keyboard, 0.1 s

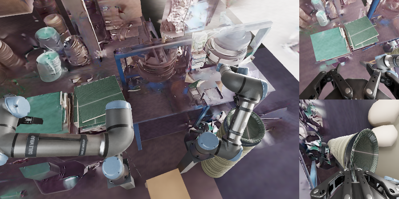R 713 1165 655, 5 78 -62, 11 -63 -77, 14. L -578 746 340, 2 95 31, 100 0 -4, 88. Camera 1261, 0 85 53, 100 0 0

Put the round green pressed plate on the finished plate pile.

R> x14 L> x1
